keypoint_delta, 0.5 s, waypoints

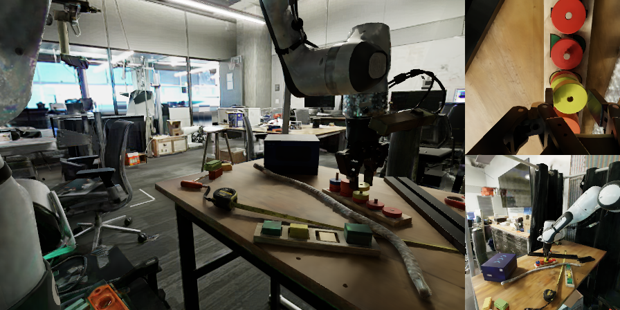R 309 198 564, 10 99 7, -93 12 -34, 36. Camera 259, 0 21 98, 100 2 0

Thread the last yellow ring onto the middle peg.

R503506503466504487532496511
